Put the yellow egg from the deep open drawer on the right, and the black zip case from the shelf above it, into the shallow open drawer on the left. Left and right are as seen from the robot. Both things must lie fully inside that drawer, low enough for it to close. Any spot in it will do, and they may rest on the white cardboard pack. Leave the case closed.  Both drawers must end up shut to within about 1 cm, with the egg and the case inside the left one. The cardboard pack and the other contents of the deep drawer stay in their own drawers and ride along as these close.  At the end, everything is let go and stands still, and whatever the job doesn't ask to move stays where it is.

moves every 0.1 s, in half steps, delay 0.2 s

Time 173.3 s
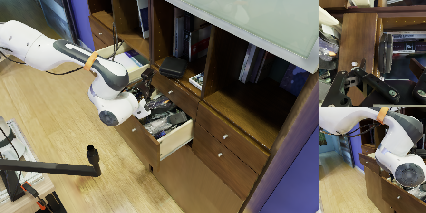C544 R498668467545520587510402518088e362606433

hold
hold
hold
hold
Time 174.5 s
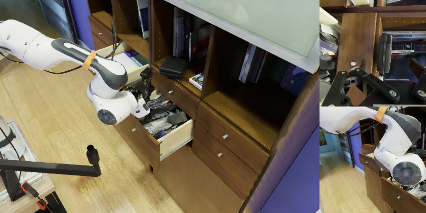C544 R498667468546519587509402517088e362605434

R536518565515498494500
R540510564511496495500
R546500561506496497500
R551496557
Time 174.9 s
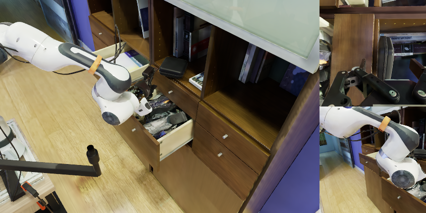C544 R500670477547511587506401509088e365608436

R550498547
R545500538
R537502523
R531502510
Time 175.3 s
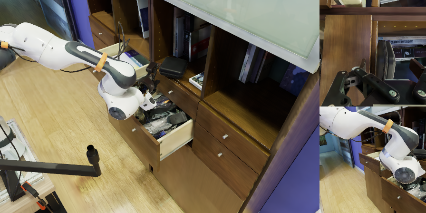C544 R504670486546509588504400508088e367610438

R526502501
R522502499
R518502498502500502460
R514502498502500502460
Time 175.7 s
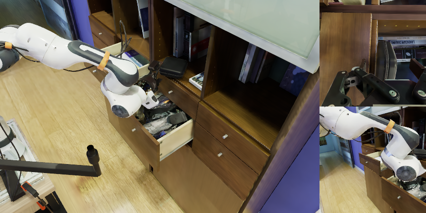C544 R506670488546509588503400508088e369611439

R508502497502500500460
R503500496500500500460
R498498498500500500460
R496498499500500500460
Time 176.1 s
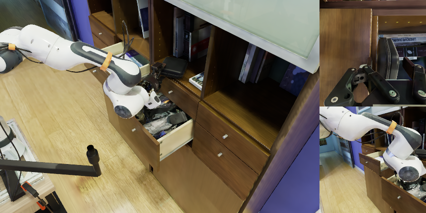C544 R509670488546509588504400508062e371613439

R494498501500500500460
R494498501500500500460
R494498501500500500460
R494498501
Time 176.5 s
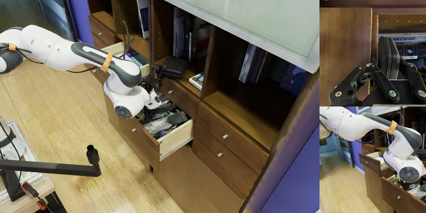C544 R509670488547509588504400508046e371613439

R494498501
R494498501
R494498501
R494498501
R494498501
R490478499
R486458496
R462450479494498503490
R438450464487496506490
R395466438474492513490
R361478419463490517490
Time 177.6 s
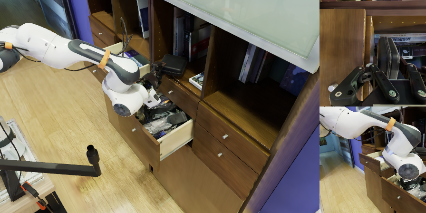C544 R507666487546509588504400508046e368611438

R336486442459484519490
R324488475459482517490
R329492542462476513490
R338498593462472511490
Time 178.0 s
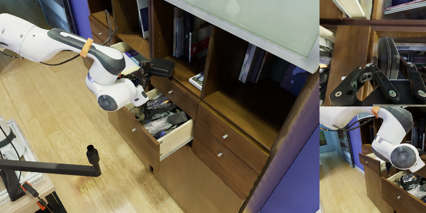C544 R490662477539526588510403524046e355601435

R354504630465470507490
R368508644465470505490
R378508645467470506490
R385508640467470504490
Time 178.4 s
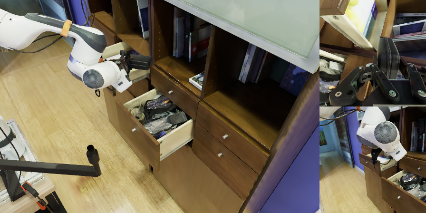C544 R467661491524543587510410541046e339594434

R389506635467472504490
R394504631467472502490
R409512621471476502490
R425518609476480501490
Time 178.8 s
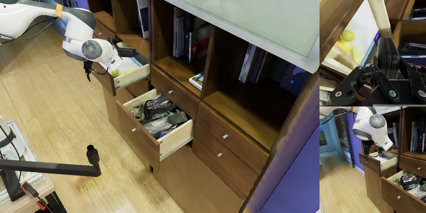C544 R448662515508556583505417556046e331593436

R452534590482486500490
R474546577486490500490
R495562568488494498490
R508576564490498499490
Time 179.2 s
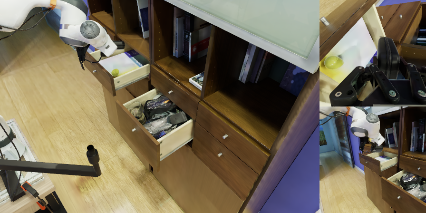C544 R434664534498563577499423563046e330592439

R517574557492500499490
R519566553
R521550539
R523534527
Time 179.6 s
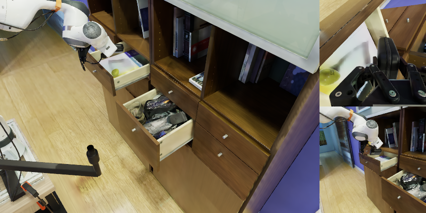C544 R431674542496567574499426567046e333594443

R524524519
R524518515505498495490
R522512513505498495490
R520506513503498494490
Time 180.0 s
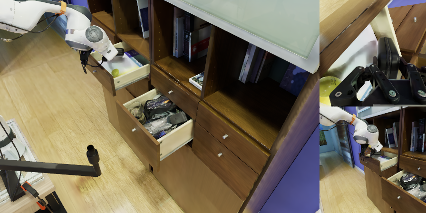C544 R432681545496568573500427568046e336595445

R519510511493498495490
R519516509485498494490
R517530508469498494540
R519540507454500494540
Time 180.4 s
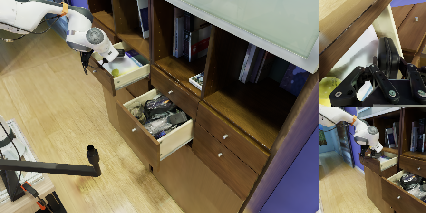C544 R432683545496568573499427568046e337595446

R520556501442500496540
R523564497436500496535
R527554497440502496526
R529544496446502497517
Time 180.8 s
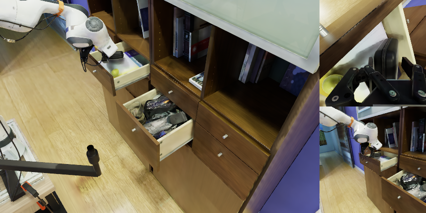C544 R431687544497583556497444582067e338595448

R527530495458500498508
R527522492468500500500
R527514492480500501500
R525510493486500500500
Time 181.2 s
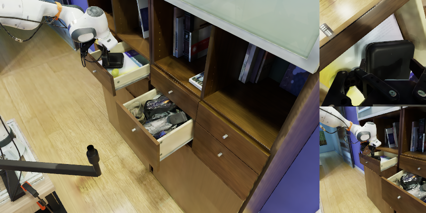C544 R431693543499594535496465594088e340597452

R523508495490500501500
R519508496492500501500
R517508496492498501500
R516506500494498499500
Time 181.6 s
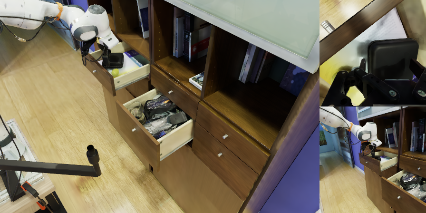C544 R432694543499595531497469595088e342598453

R512504502
R506502503
hold
hold
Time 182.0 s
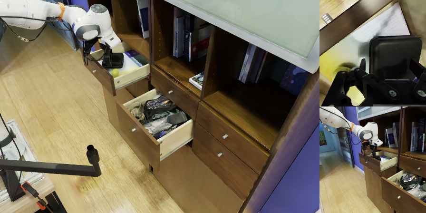C544 R434695542499596528496472596088e343599454

R498498498
R498498498
R496498497
R496498497
R496498497
R496498497
R496498497
R496498497
R497476496
R495454493
R492414483
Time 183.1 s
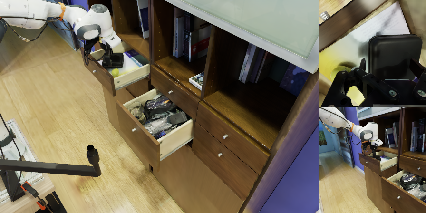C544 R435694543499596528496472596088e344599455

R491380475
R482378455506506499500
R474388438512510500500
R460428406525522497492
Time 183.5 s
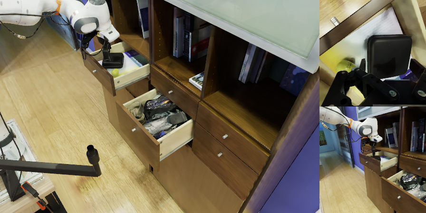C544 R434683541499596528496472596088e340597451

R443462381537530497492
R426492361549540494481
R416506346558544492487
R415526351556542489472
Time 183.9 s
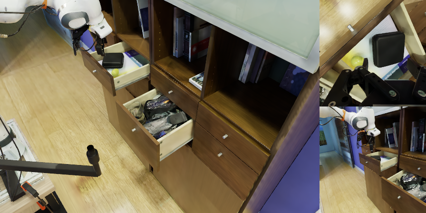C544 R431670529504593538506462592079e328593440

R417542362550538488482
R438578403536528489465
R460608438523520491474
R490612481513512494467
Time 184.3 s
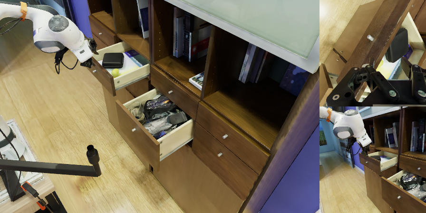C544 R422673509516580558523440576054e309592423

R519604507505506495476
R553568529501504494475
R577540543499504494485
R605518560499504494487
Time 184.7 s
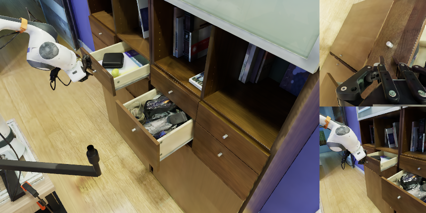C544 R417687505520575564526433570017e308592419

R627508575501502494495
R640508585499502494500
R651510591
R655512595
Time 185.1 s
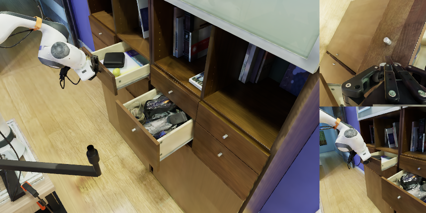C544 R426690512520575564526433570000e319591427

R657512596
R651512593
R647512590
R627512577502506500500
